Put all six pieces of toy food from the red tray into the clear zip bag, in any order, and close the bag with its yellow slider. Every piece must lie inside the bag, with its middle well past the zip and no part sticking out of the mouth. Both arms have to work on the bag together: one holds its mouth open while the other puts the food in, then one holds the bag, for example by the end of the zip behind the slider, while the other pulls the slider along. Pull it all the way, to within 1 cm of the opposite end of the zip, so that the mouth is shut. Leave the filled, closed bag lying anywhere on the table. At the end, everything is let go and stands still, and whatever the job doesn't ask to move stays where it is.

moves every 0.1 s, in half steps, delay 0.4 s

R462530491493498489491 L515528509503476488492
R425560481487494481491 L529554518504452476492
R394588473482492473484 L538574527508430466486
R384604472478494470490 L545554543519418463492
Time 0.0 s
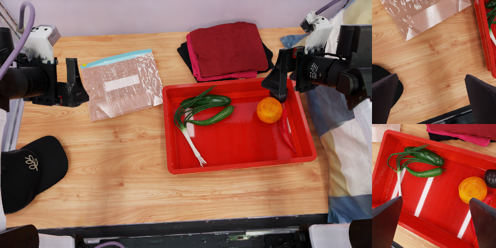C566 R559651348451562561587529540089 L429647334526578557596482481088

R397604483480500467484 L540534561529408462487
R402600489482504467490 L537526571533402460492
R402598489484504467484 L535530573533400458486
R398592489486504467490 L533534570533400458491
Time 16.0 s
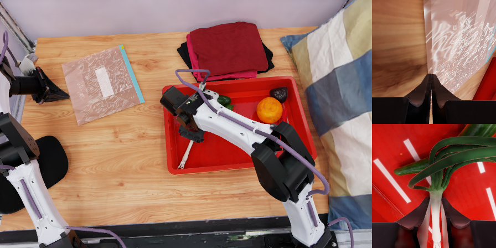C566 R506714332512594531591502459033 L396713370558570541566430527000

R513500491496500494500
R511500491496500496500
R511500493
R511500493
R509500493
R509500493
R509500493
R509500493
R509500493
hold
R496500502
R496500502
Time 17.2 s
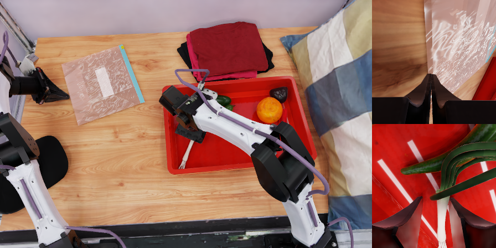C566 R507714331514594530591500459034 L396714370558571541566430528000

R496500502
R496500502
R496500502
R496500502
R496500502
R496500502
R496500502
R496464500 L492482495
R496430500 L485464491
R494396498 L489434489
R488366505504500504500 L493410491
R491366509511492509500 L511412493505500510514
R505380508513486511500 L529416492505500520508
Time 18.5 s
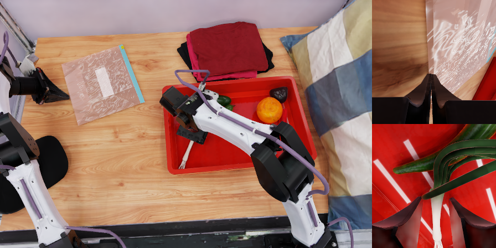C566 R509714330516595528591497459034 L397713369558571540566430529000

R528408504525464512500 L554430500511500543519
R536420508537442517500 L571424525524502568510
R543436519547426519500 L583426548536504585524
R527438544558418528500 L578430567544504593516
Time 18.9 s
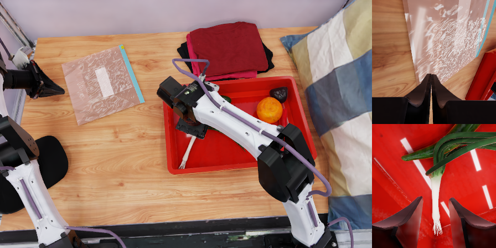C566 R508702330516595528592496460034 L397704367557573539567432530011

R512444561564412532495 L563450570544498593525
R506448563566408534495 L549466569542492593515
R500444564568406535494 L547478571540490593518
R496438566570404537500 L549478575542490593508
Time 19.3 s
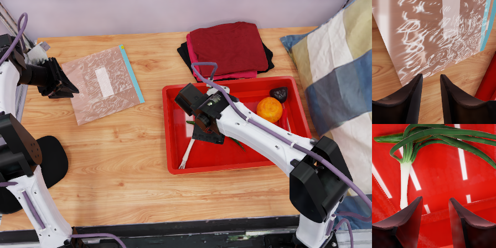C566 R524699325504592539600500491034 L417694366531586541590459517036

R494430566572402537500 L557480584546492593506
R494428562574400537500 L566482587546496591500
R496426556576398535500 L568496591546498591500
R497424550578394533500 L568518591542496593500
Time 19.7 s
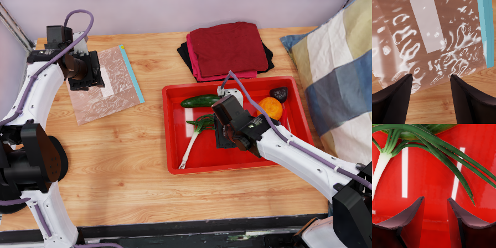C566 R533703326482585549597507524028 L429695371501587549599494510055

R479420545566416528500 L556534586536494585500
R461416539557438522500 L547526579537494575500
R450420533545458517500 L518514561535492550500
R454428527537472515500 L497508550532490530500
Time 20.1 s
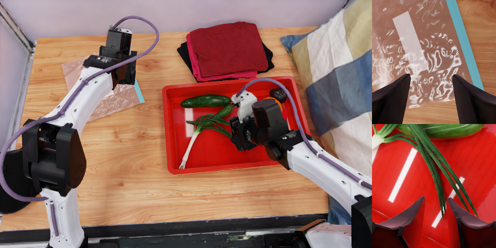C566 R543705331450570550578511562028 L449699380469570564592538503055

R464434526531480514500 L481490541527486514500
R466438524527484514500 L480486531522488507500
R472444522523488512500 L483494521516490507500
R479452521519492509500 L483496519512490505500
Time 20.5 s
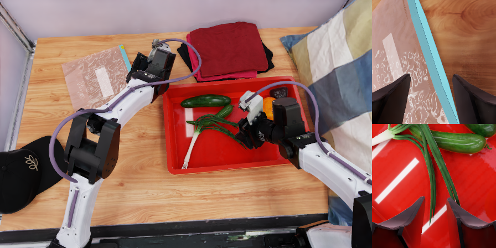C566 R542702333440563548567507574028 L456707385457557570581559502055

R489466517514498505500 L483500515510492505500
R495480514508500503500 L485502515508492505500
R499490510 L487502513508492503500
R502494506 L489498511506494502500
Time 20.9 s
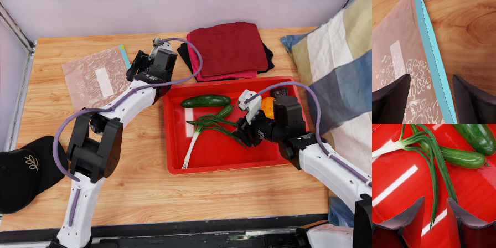C566 R538697334434556549561503579028 L456705387455552573580560507056

L493490510506496500500
R502502500 L497482510506498498500
R502506498 L502484506
R504506498 L504490502
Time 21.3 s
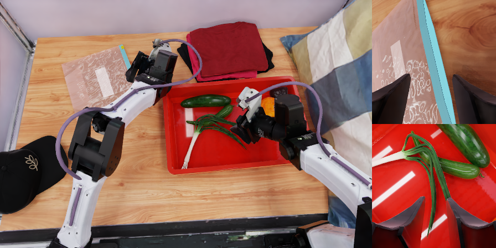C566 R537694336432553551560500580028 L454708388452550572578562510055

R504506498 L502496500
R504506498 L502496498
R502506498 L502496498
R502506498 L502496498
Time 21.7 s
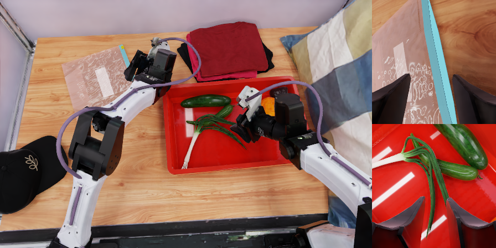C566 R537694336432553551560500580028 L454706389451548573578561512056

R502506498 L502496498
R502506498 L502496498
R502504498
R502506498
R502504498
R502504500
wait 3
R503526492 L492508501500498500500
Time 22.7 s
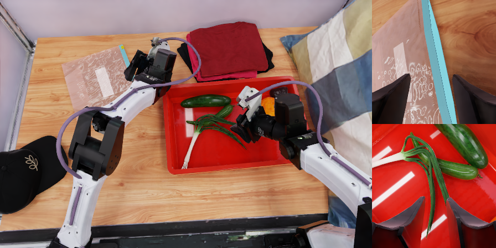C566 R537694336433553551561500579028 L454706389451548573578561512055

R503550484498496500500 L482518505500496500500
R501568484 L474524504500494500500
R499578484 L466528504500494500500
R497552492 L472528502
R490534503508496503500 L474532496
R485526509510496505500 L478530493
R485528507508496503500 L483528491
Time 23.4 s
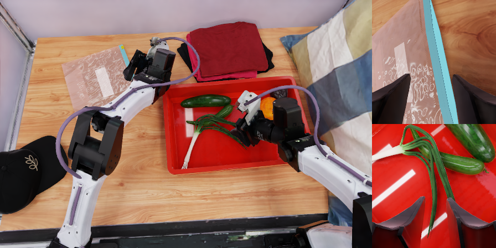C566 R538704334433556549561503579028 L451706390450548572578561514056

R488532501 L482518493
R490526499 L481520491
R490524501 L479522491
R494524500 L479522491
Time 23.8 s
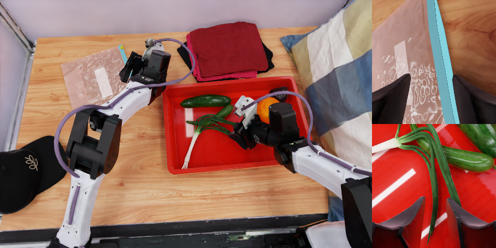C566 R537708335433555549560502580028 L449708389449547572578561515055

R494526498 L475524488494500502500
R494524498 L473524486492500501500
R494524496 L473524484492500501500
R496520494 L477524484492500501500
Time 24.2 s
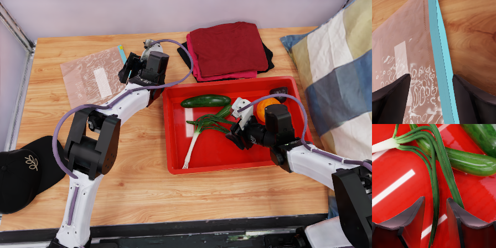C566 R535710336432554550559501581028 L448708389449546573578560516055

R498514494 L483524487492500501500
R501512492 L487524489492500501500
R501512492 L489524489492502501500
R501512490 L489524489492502501500
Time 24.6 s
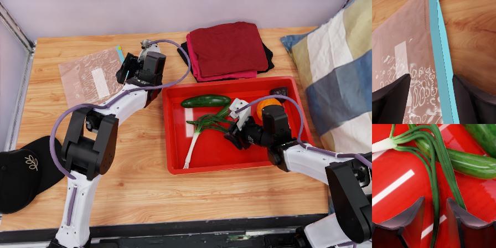C566 R534712337432554550559500581028 L446708388449546573578560517055

R501514490 L489524489492502501500
R501512490 L491524489492500501500
R500506494 L491524489492500501500
L495522490492500501500
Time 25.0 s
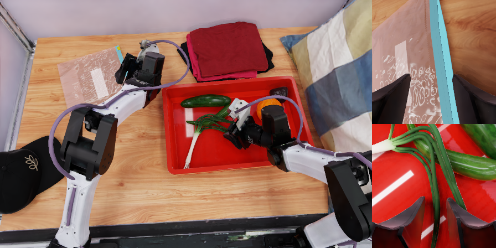C566 R534712337432553550559500581028 L445708388449546573578560517055

L495522490492500501500
L495522490492500501500
L495522490492500501500
L495520490492500501500
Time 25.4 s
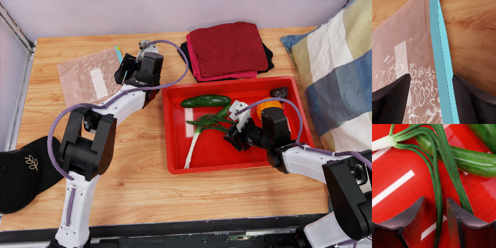C566 R534713336432553550559500581028 L445708388449546573578560517055

L495520492494500502500
L497518492494500502500
L497518492494500502500
L496518494494500502500
L496516494494500502500
L496516494494500502500
L496516494494500502500
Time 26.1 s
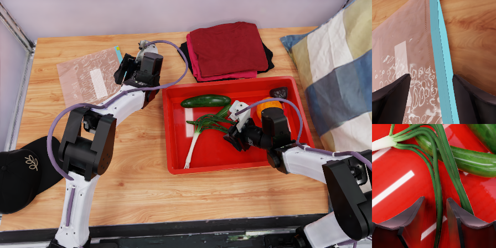C566 R534713336432553550559500581028 L445708388449546573578560517055

L496516494494500502500
L496516494494500502500
L496516494494500502500
L496516494494500502500
L496516494494500502500
L498516494494500502500
L501510492494500502500
L505502490494500502500
L507496488494500502500
L511488487494500502500
L503490484
L497492486
L499492490
L499496492
L496498496
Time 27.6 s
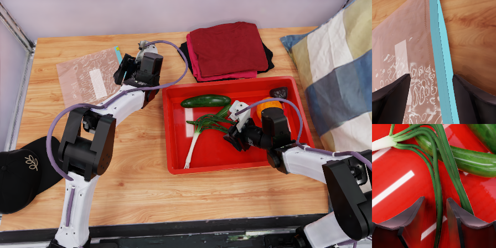C566 R534713336432553550559500581028 L444708387449547572578561516055

L496500498
L492502497
L490502497
L488502497
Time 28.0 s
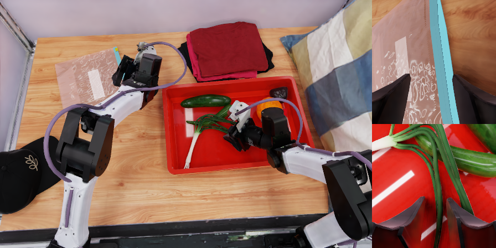C566 R534713336432553550559500581028 L443708385448548571578561515055

L492502497
hold
hold
hold
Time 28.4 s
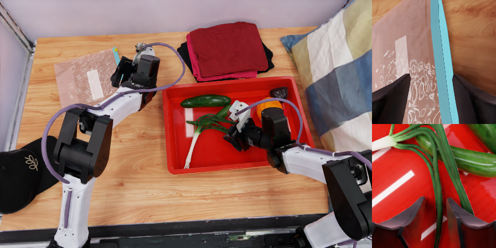C566 R534713336432553550559500581028 L441708384448547571578561516055

hold
L504496500497502510500
L508492501497500518500
L512488501494500526500
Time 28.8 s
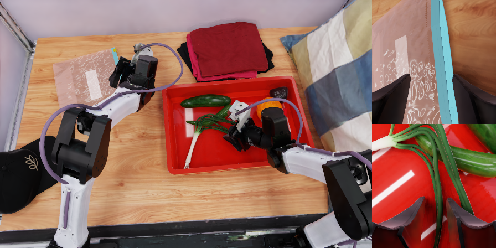C566 R534713336432553550559500581028 L441708384448547571578561516055

L518484503496500530500
L526482506496500532500
L530478508498500534500
L529480510502500526500
L527480510505500516500
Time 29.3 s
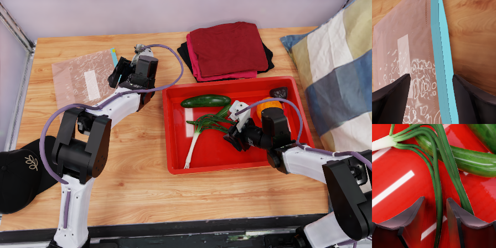C566 R534713336432553550559500581028 L439708383445547569573567513055

L525482512507500509500
L527482514510500503500
L529482516512500501500
L529482518514500501500
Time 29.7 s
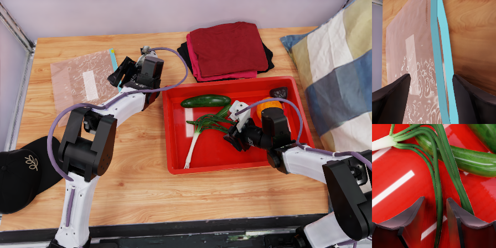C566 R534713336432553550559500581028 L440708383439543567563577508055

L527482518514502499500
L525482516512502497500
L523484516513504493500
L517484515511502493500
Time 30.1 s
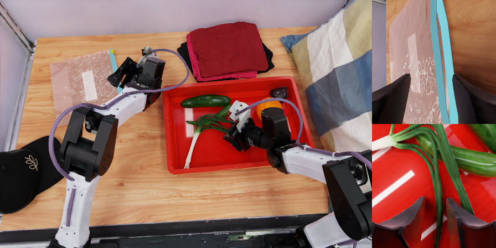C566 R534713336432553550559500581028 L440707382437541566561579508055

L509484513511502493500
L501484510508500495500
L497486508506498496500
L496486504
